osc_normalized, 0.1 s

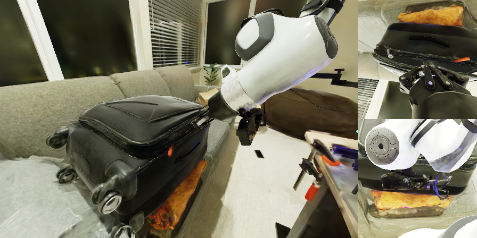R 536 48 367, 70 -19 -69, 17 98 -9, 0. Camera 376 427 579, 45 -79 -42, -88 -48 -2

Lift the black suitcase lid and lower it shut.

[-0.004, 0.002, -0.016, 0.000, 0.000, 0.000, 1.00]
